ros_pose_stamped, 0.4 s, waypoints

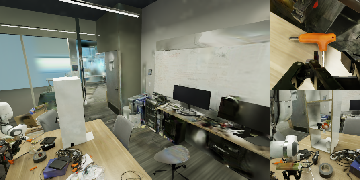R 281 -2 76, -36 -22 -91, -54 84 1, 42. Camera 850 -1805 1152, 50 83 -24, 86 -51 0
pose: {position: {x: 0.2806, y: -0.0022, z: 0.0763}, orientation: {x: 0.276, y: -0.937, z: 0.056, w: 0.206}}
gripper: {position: 0.0425}

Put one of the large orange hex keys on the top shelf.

pose: {position: {x: 0.2928, y: -0.0001, z: 0.0691}, orientation: {x: 0.280, y: -0.939, z: 0.058, w: 0.192}}
gripper: {position: 0.0419}
